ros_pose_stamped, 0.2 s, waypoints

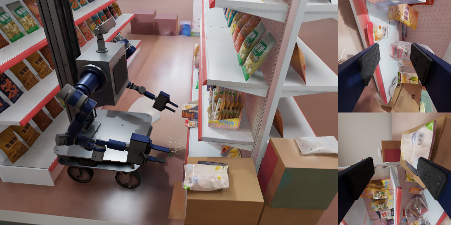R 470 -411 443, 97 8 -22, -22 -2 -97, 64. L 418 420 161, 90 -5 -43, 43 -1 90, 45. Head 0 63. Camera 619 -1270 1288, -12 82 -56, 99 15 0
right_pose: {position: {x: 0.4695, y: -0.4108, z: 0.4430}, orientation: {x: -0.576, y: 0.529, z: -0.422, w: 0.458}}
right_gripper: {position: 0.0644}
left_pose: {position: {x: 0.4185, y: 0.4205, z: 0.1610}, orientation: {x: 0.610, y: 0.584, z: 0.366, w: 0.392}}
left_gripper: {position: 0.0448}
head: {pan: 0.000, tilt: 1.104}

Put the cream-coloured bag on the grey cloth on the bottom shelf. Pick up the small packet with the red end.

right_pose: {position: {x: 0.4697, y: -0.4114, z: 0.4407}, orientation: {x: -0.576, y: 0.527, z: -0.423, w: 0.459}}
right_gripper: {position: 0.0627}
left_gripper: {position: 0.0438}
